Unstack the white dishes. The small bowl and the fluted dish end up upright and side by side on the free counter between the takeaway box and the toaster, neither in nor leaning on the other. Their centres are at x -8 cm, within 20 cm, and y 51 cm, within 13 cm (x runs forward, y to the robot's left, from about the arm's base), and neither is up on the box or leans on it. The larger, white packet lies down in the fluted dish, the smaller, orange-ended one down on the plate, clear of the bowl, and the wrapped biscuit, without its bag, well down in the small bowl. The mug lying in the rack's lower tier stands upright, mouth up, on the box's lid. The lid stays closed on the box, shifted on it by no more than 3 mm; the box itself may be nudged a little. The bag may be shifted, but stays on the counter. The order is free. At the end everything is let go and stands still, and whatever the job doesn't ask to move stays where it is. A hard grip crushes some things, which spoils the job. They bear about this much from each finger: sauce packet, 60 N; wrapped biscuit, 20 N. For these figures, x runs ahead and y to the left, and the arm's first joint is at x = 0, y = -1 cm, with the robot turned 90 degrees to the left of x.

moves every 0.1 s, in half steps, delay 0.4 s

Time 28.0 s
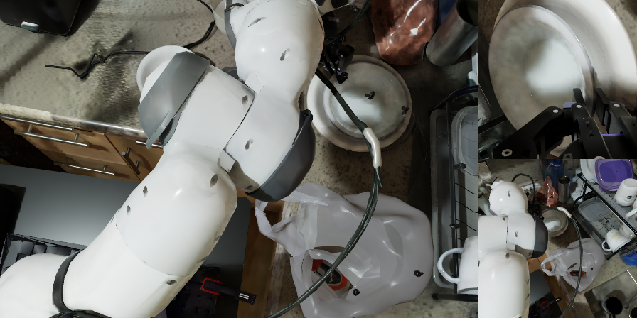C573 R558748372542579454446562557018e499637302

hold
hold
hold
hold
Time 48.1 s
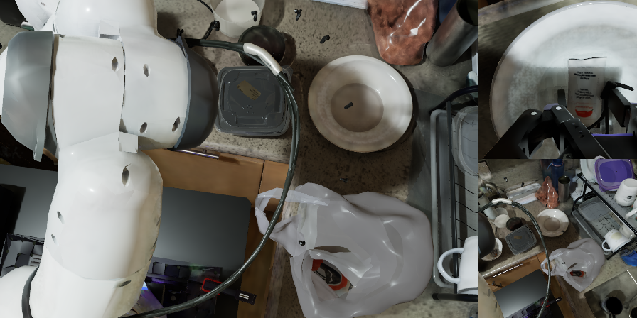C573 R420755378500600500410500544050e471614302

R634402457495442496492
R661432451494434498492
R671464449491430498495
R669480451493428499500
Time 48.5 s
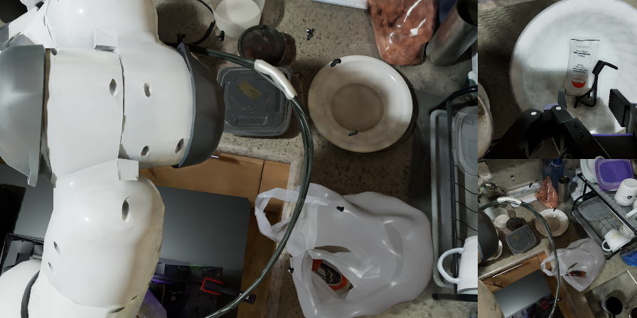C573 R425736380499600503405498530050e474605292

R639508459493436502500e547494451
R614530466495444503500e549508474
R564544478496462502500
R524552494500476503500
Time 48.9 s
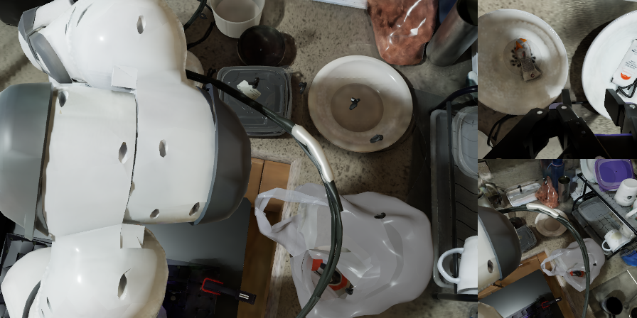C573 R451729375501600502400501497042e480598280

R496540505502486504500
R487524510502490507500
R488510514503494505500
R494502516503494505500
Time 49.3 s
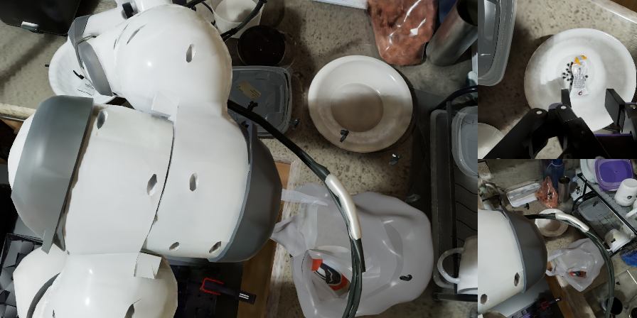C573 R466734369502600499403502477042e485599277

R497500516503496503500
R497500516503496503500
R497500513
R498500511
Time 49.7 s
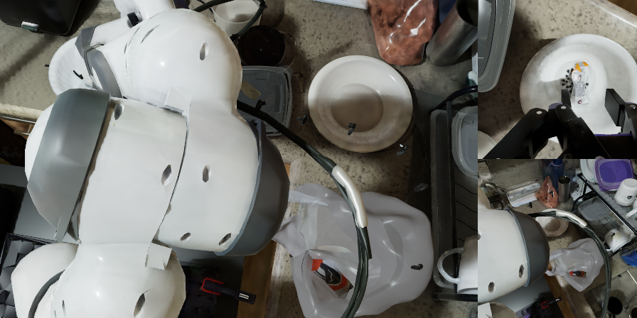C573 R465737369501600499403501475042e486600278

R499500510
R499500507
R499500504
hold
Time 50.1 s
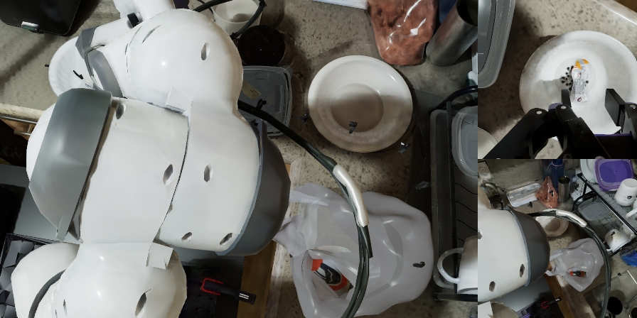C573 R465737370501600500404501473042e487601278

hold
hold
hold
hold
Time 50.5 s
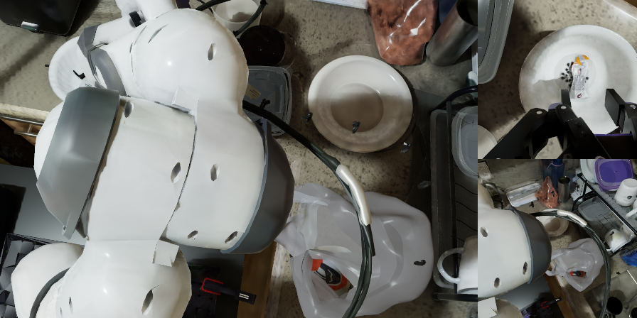C573 R465737371500600500404500473042e488601279

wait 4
R501522498
R501546498498498499500
R500574500
R495596503500500503500
R492592509
R491582511500504506500
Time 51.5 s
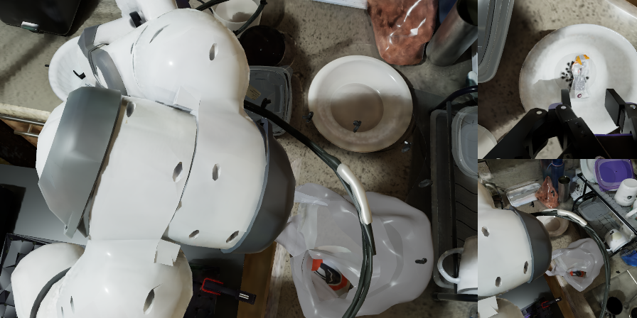C573 R465738371501600500404501471042e488603280

R491562513502504504500
R493546515503504503500
R494528513503506503500
R494516510502506501500
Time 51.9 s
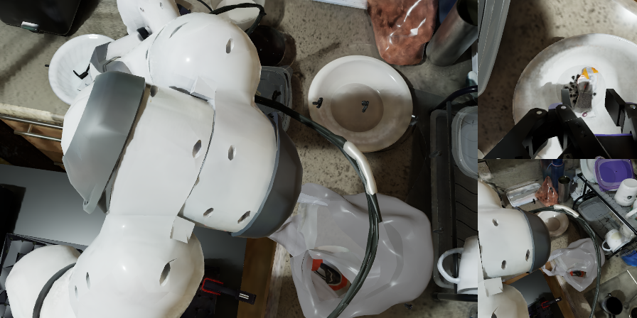C573 R466750369501600499405501469042e491608285

R495510509503506500500
R496508507
R496508507
R498508506
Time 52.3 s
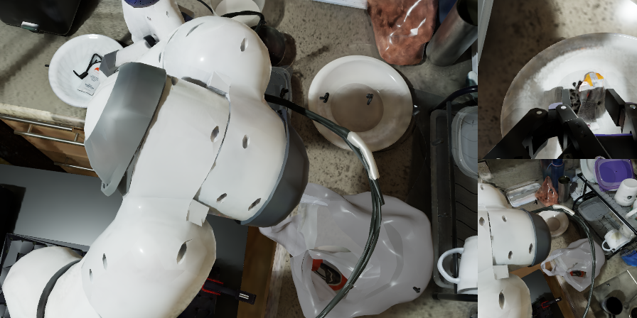C573 R465755370500600498405499469042e493612288

R496506505
R497504503
hold
hold
